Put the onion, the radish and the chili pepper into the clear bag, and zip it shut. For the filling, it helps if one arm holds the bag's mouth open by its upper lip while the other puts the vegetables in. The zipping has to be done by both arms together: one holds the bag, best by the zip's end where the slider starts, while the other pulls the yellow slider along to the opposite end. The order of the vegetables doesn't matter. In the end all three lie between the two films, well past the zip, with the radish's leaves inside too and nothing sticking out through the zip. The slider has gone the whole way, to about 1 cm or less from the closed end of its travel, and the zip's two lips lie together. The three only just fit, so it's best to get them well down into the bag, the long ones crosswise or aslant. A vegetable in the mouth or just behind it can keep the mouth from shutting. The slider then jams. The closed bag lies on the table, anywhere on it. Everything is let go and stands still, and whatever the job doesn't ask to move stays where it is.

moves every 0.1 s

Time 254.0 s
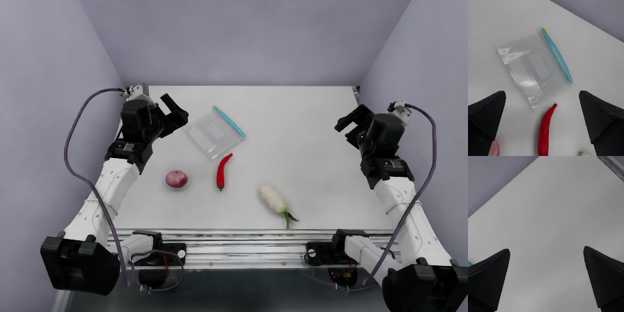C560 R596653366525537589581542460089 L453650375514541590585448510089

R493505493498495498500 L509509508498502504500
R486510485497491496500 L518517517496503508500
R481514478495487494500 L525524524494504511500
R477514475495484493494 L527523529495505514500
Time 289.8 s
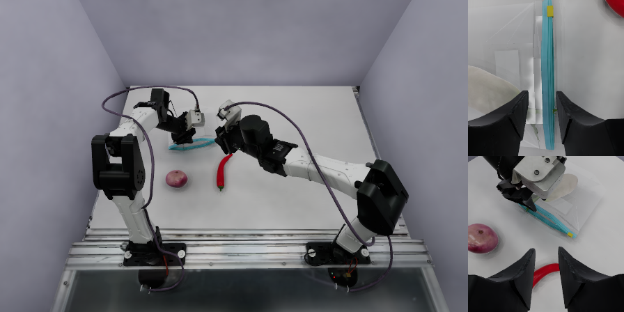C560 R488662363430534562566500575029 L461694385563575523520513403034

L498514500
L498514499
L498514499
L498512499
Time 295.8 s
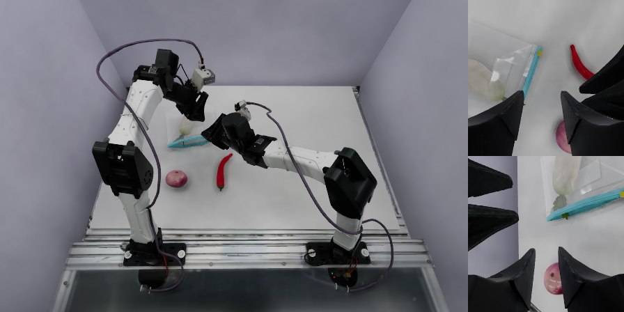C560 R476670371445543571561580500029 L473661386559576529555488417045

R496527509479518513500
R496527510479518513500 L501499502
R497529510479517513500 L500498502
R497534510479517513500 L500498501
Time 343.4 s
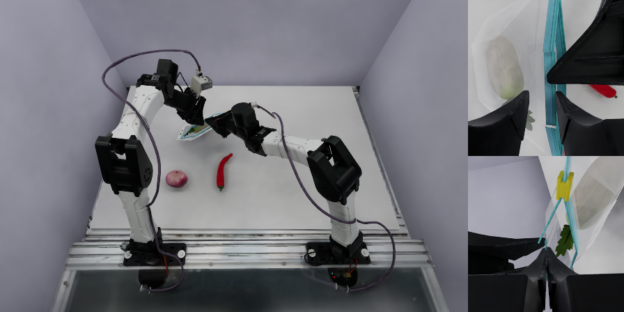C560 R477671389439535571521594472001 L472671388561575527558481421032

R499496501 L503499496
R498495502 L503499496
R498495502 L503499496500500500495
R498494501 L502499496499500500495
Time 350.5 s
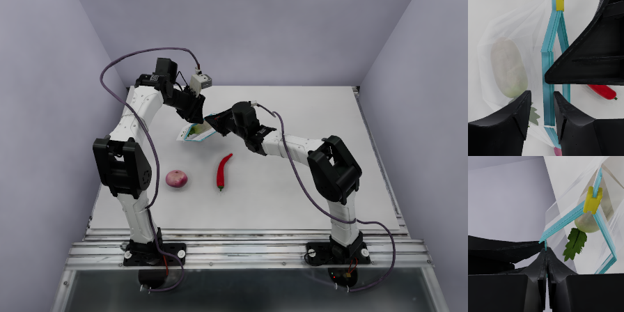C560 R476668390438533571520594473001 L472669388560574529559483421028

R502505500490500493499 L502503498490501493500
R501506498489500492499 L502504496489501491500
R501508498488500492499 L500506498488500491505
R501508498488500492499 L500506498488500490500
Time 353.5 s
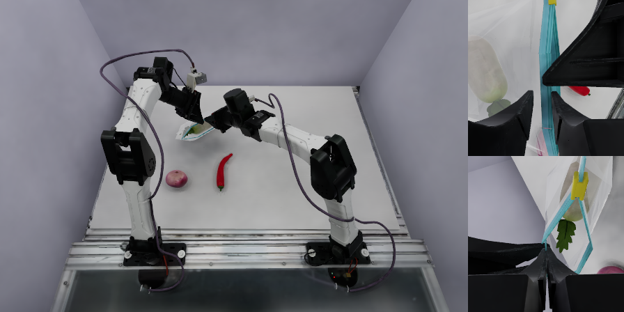C560 R476669389444555563532584455002 L473670387572569514554458427022

R501501500500500499515
R501501500500500499513
R502505497499499497500 L497500502
R502506497499499497500 L496500502
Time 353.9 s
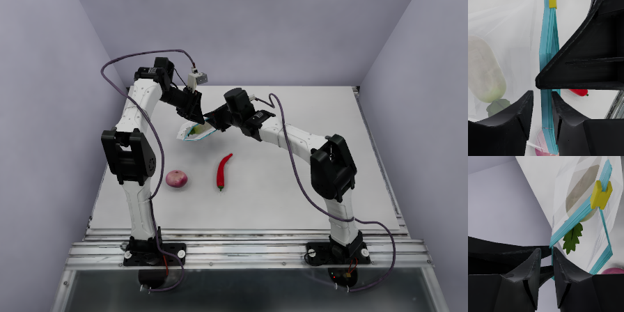C560 R476668390444553564530585456016 L474669387572568513553457427022

R502506497499499497500 L497500502
R502506497498499497500 L497500502
R506501491499499497505 L497500502
R511497486498499497505 L497500502
R515493481498499498508 L498500501
R518490477498499498505 L498499501
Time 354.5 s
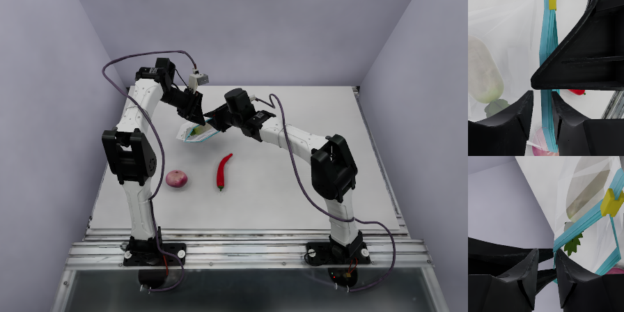C560 R477668389444553564531585456023 L475670385573568510552455428022

R518488477498499498500 L497498503
R516487478498499498505 L495498505503498501500
R514487479498498498505 L493497507503497502500
R514487478498498498500 L492497507504497502500
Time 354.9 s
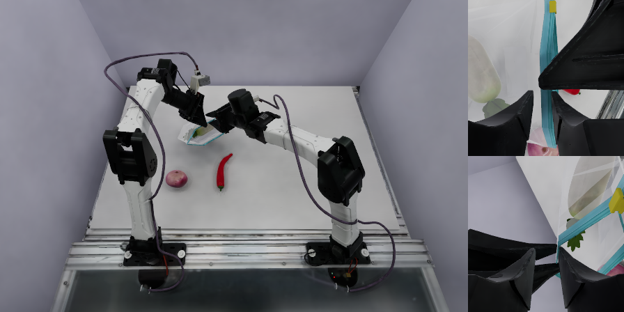C560 R479666387445553564530585456029 L477669383574567508551453428022

R514489478498498498500 L492497507504497503500
R514489478498498498500 L492497507504497503500
R512491480498498498500 L492498508504497503500
R510493482498498498500 L493497507504497503500
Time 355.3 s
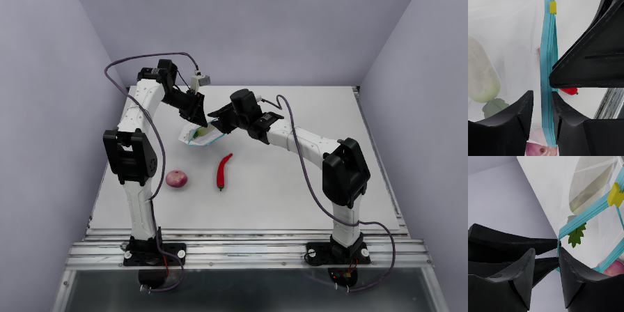C560 R481664386445553565530585456030 L477669383575566507550451428022

R509494483498498498500 L493497506504497504500
R509494483498498498500 L493497506505497504500
R508494483498498498500 L493497506505497504500
R508494484498498498500 L492497506505497504500
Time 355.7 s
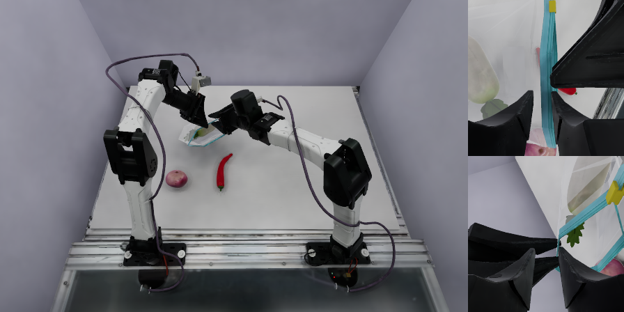C560 R482664385446554565531584456030 L478670382575566506549450429022

R506493486498498499500 L491495508506497504500
R503495489 L490494509506496504500
R502510491496498497500 L490492510507496503500
R500525494494498495500 L492492509506497502500
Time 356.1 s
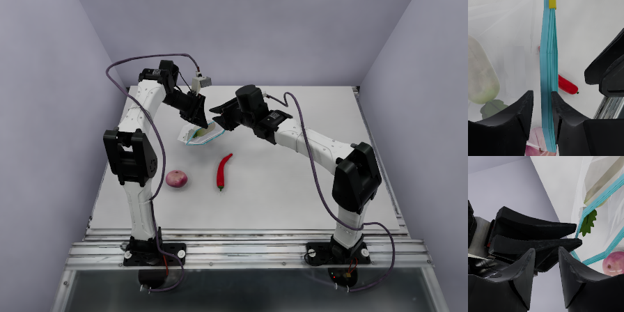C560 R484656383444549566528587459030 L477670383573568508552453428022

R500529496494498495500 L495493507505498501500
R499523498495498496500 L497496506503499500500
R498518500497499497500 L498499504
R497514501 L498499503
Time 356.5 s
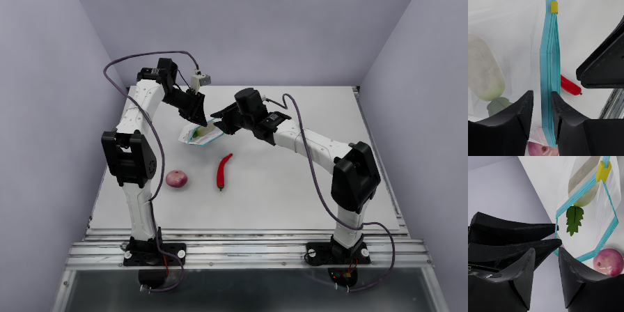C560 R484661381445554563531584455030 L476669384572568511553456427022

R497508502 L499499502
R499502502
R500496502
R499494502
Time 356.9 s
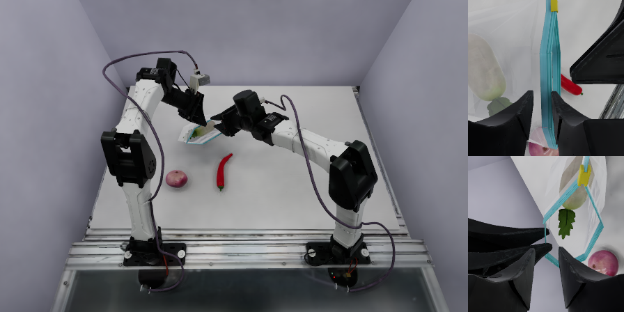C560 R484664381446556562533583454030 L476669384572568511553456428022

R499494501
R499494501
R500494502
R500494502
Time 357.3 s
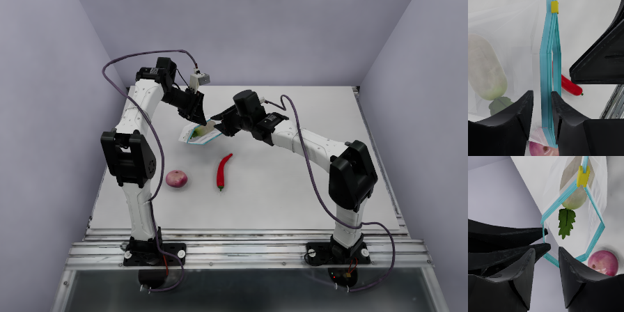C560 R484664381446556562533583454030 L476668384572568512553456427022

R500494502
R499494501
R499494501
R501498492502497494500
R504503484504495486500
R506506476505493479506
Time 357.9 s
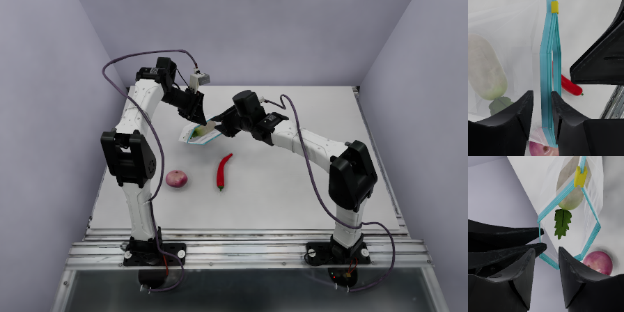C560 R484665380448559562539581457030 L476668384572568512553456427022

R508508469505492475506
R510506467505492474508
R514504468506492473500
R516502470506493473506
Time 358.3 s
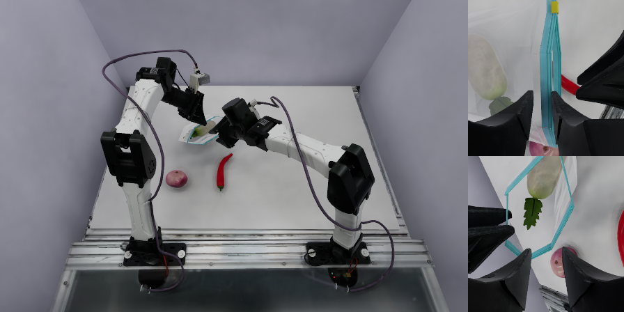C560 R484671371456568559562570464039 L476668384572568512553456427022

R517502472507493472500
R517504473507493472506
R517508474507493471500
R516513476506493471506
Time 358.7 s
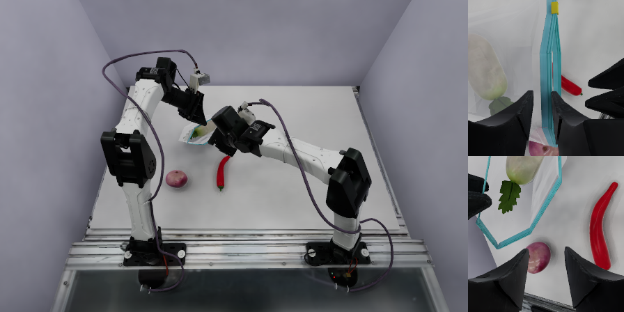C560 R485673362467574559580555475045 L476668384573568512553456427022

R515517478506493470500
R514524480505494469506
R513534481505494467500
R514538482504494467506
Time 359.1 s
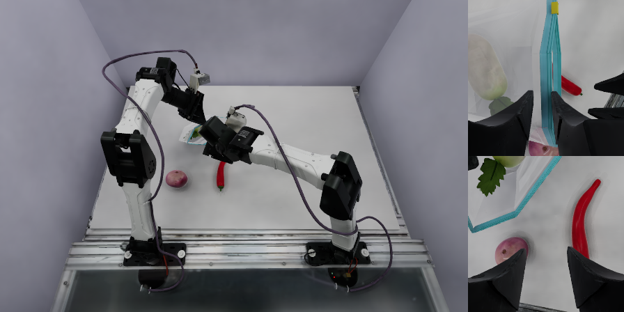C560 R484678355479576562592536486051 L476668384573568511553456427022

R515534485504495470500
R515525489504497474500
R515515495503499481500
R514512496503499484500
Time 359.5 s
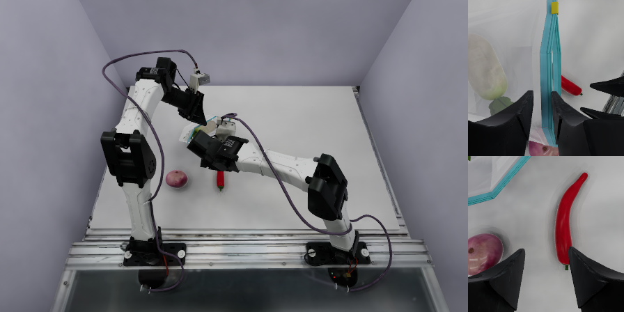C560 R485684351490577563598519493053 L476668384573568511553456427022

R514512496503499485500
R512513495503499485500
R510514494503499485500
R510514494502499485500
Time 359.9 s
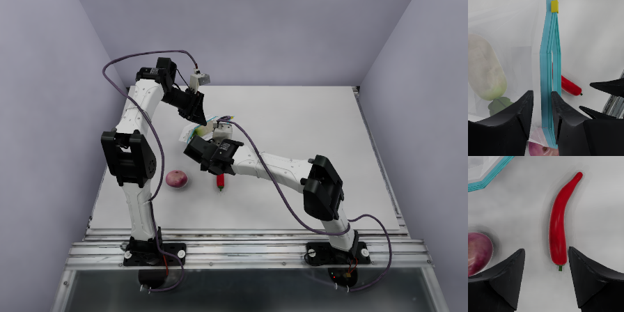C560 R485687350495577564599511496053 L476668384573568511553456427022

R511513494502499486500
R511510496502500487500
R512508497502501489500
R511506499502501491500
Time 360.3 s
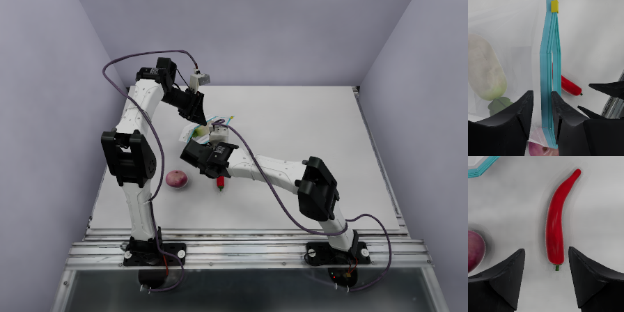C560 R485689349498576564600505497053 L476668384573568511553456427022

R511505499502501492500
R511505499501501493500
R511505499501501493500
R509505499501501494500
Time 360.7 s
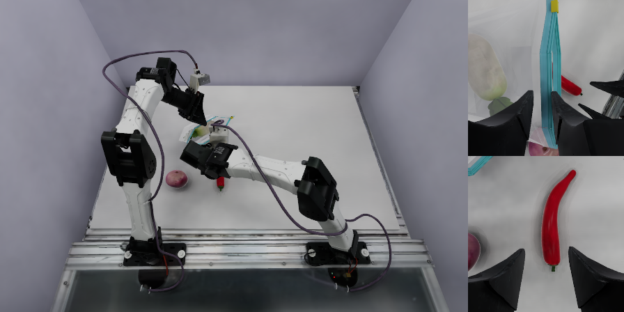C560 R487689349501576565600501497053 L476668384573568511553456427022

R506504499501501496500
R504502499
R502500500
hold
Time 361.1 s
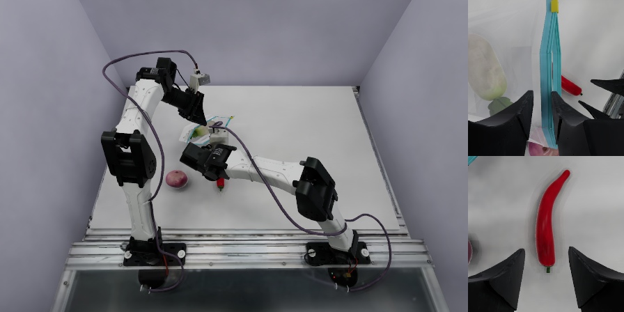C560 R488690349504575566600498497053 L476668384573568511553456427022

hold
hold
R499515497499498501500
R499528494499495501500
R499536492499494500500
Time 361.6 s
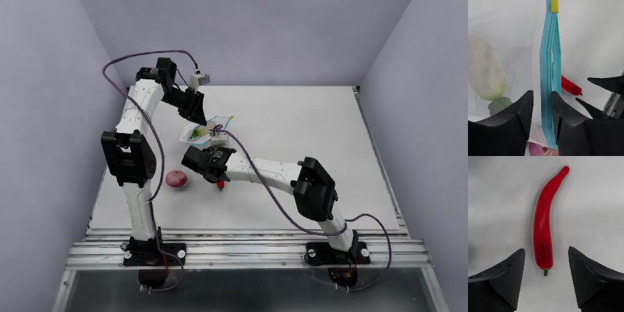C560 R490696348505576565600495498053 L476668384573568511553456427022

R495532493500494502500
R488520497501496506500
R488516499501497506500
R491515500500498505500
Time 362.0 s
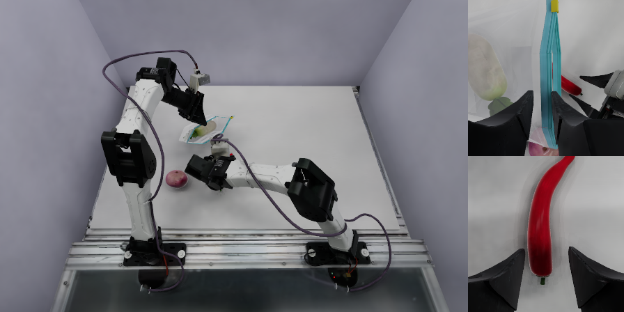C560 R489703347503575566600496500053 L476668384573568511553456427022

R493512499500498504500
R495514499499498502500
R496515498
R497516498
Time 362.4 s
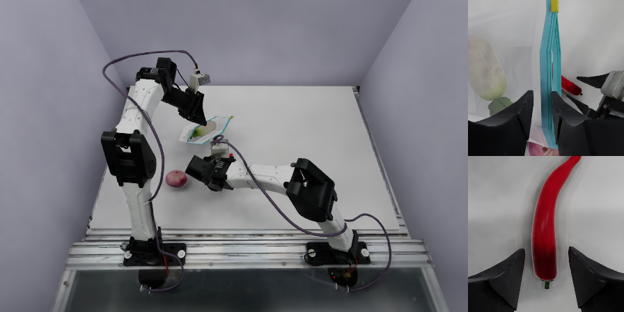C560 R488704347501574567600498501053 L476668384573568511553456427022

R498519497
R499520497
R499518497
R499515497498498501494
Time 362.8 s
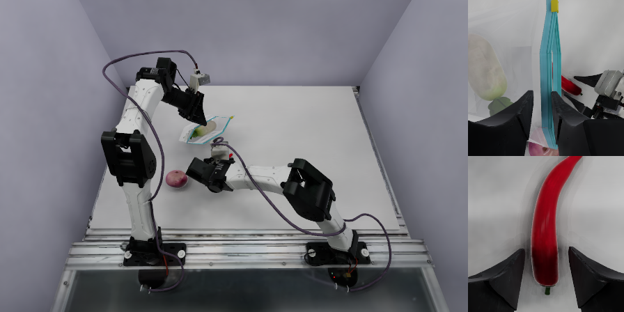C560 R488707347501575567600498501053 L476668384573568511553456427022

R499512497498498501494
R499510497498498501488
R498508497498498501490
R498507497498498501492
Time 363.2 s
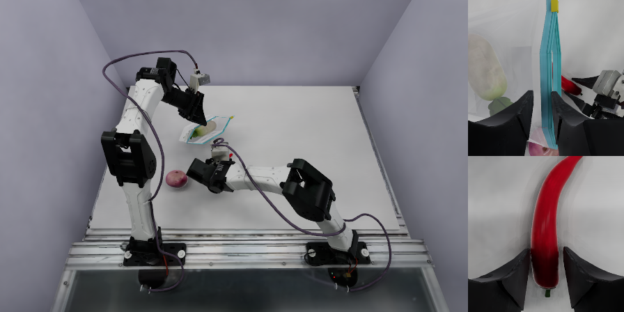C560 R488708347501574567600498501040 L476668384573568511553456427022

R499507497
R499507497
R498505498
R498502498
